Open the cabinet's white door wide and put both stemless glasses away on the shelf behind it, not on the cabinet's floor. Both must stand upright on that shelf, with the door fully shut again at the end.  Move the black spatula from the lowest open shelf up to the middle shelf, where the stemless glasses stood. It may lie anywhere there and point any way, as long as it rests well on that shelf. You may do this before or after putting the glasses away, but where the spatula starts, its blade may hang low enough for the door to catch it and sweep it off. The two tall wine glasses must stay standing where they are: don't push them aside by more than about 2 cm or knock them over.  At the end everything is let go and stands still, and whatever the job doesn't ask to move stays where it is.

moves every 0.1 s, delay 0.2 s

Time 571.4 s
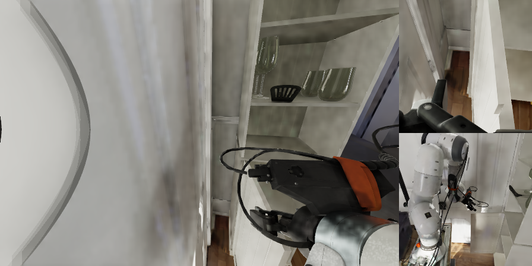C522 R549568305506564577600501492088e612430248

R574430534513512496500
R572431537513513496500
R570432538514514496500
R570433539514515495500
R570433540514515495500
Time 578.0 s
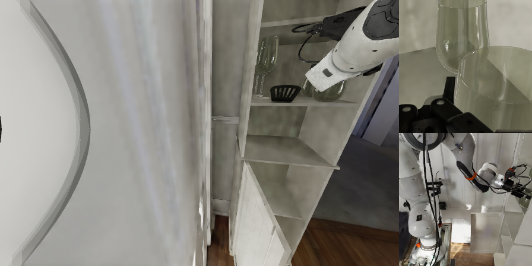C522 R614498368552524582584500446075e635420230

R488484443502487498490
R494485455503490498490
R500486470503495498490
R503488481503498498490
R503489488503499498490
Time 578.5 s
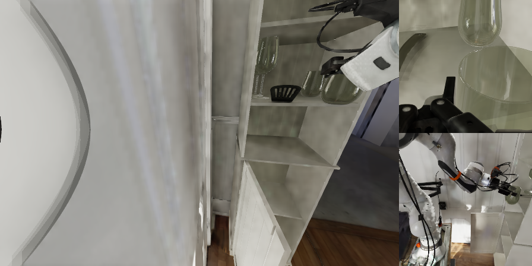C522 R607497352538525589592500460075e639419213

R502490492
R501490493
R501489494
R501490494
R502492495
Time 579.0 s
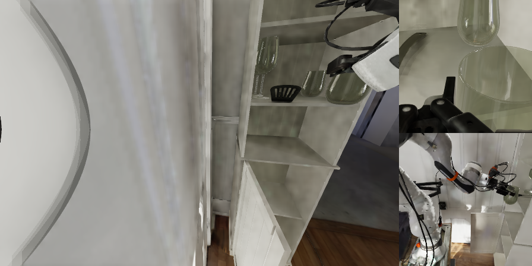C522 R607496350538524589592500461075e641419209

R502495496
R502498498
hold
hold
hold
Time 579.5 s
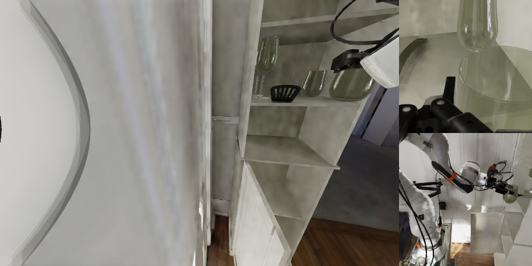C522 R608494348537522590592500462075e641420206

R499500502
R499501502
R499501502
R499501502
R499501502
R499501502
R499501502
R499500502
R499500502
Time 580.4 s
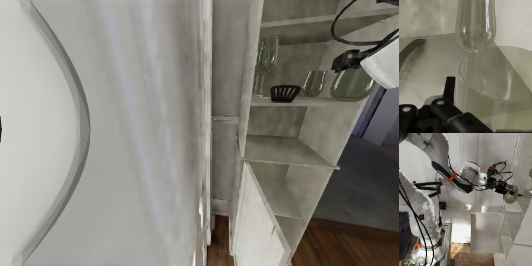C522 R608494348538522590592500461075e641420206

R499499502
R499499502
hold
hold
hold
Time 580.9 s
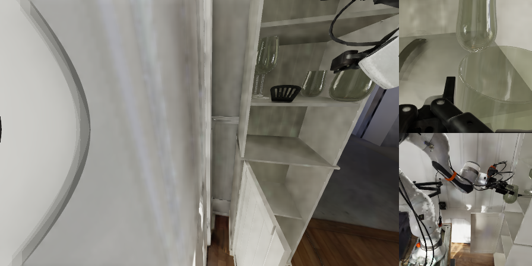C522 R608494349538522590592500461075e641419207

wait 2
R500508499
R500515499500499501490
R498537500500498501490
R496557499500496501490
R495581498500495502490
R494596498500495502490
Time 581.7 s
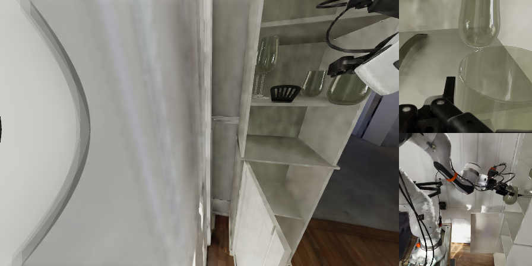C522 R607500349536522590593498463075e639419213

R493604499501495503490
R491608500501494503490
R490609501500494504490
R490610501500494504490
R489610502500494504490
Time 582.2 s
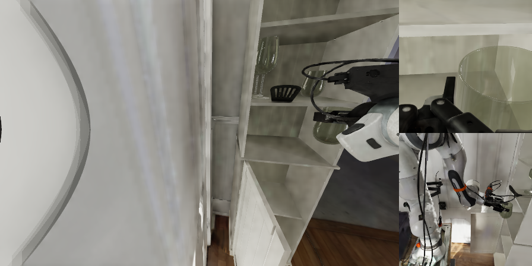C522 R605535349529521593596496471075e629423239

R488610503500494504490
R489612503499495504490
R491612503499495504490
R491610505500495504490
R490608506500495503490
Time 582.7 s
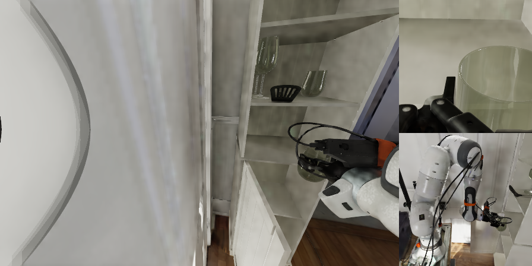C522 R601573349520523595598497480075e617443271

R486605510501495503490
R483603512501495503490
R481600515501495503490
R480599516501495503490
R481592521501495503490
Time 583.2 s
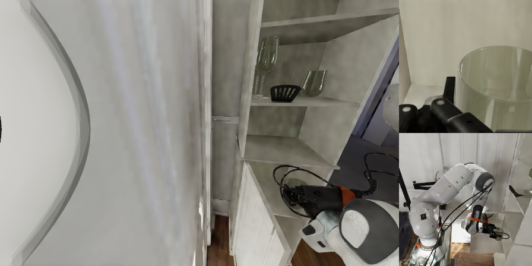C522 R595610352512524596599497488075e607475289

R483586525501495503490
R487571536501496503490e488572496
R490558545500496503490e492560493
R492541557500496503490
R493529564499496503490
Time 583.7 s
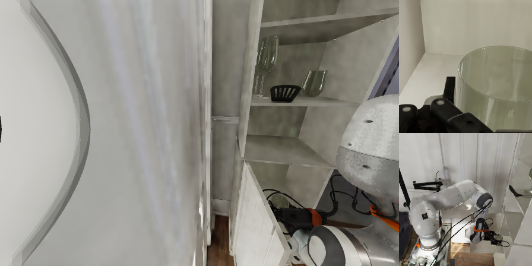C522 R589638361506522597600497494075e603504291

R496523565499496503490
R499522564498497502490e505536495
R501524555498498501490e505539493
R500525547
R498525533
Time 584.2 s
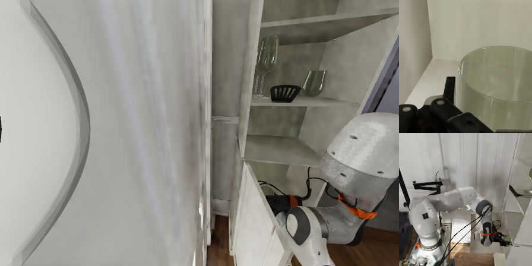C522 R588645385501522598600499499075e604517290

R498526524
R501524514
R504522509e503528490
R506518505e501521492
R505514503
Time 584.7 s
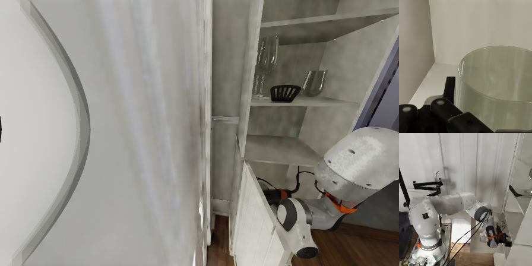C522 R586651394499521598600499501075e606527288

R503510501
R503507500
R504506500
R505505500497501501490
R505505499497501501514
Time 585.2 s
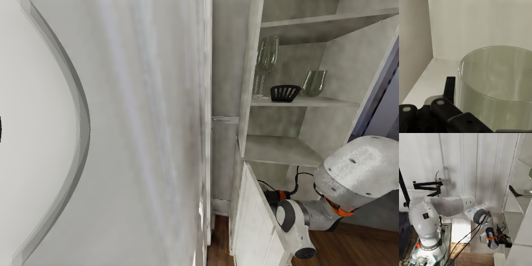C522 R586653395499521598600499502075e606532286

R504504499498501501513
R503503498499501501513
R501503497499500501507
R501503497
R501502498
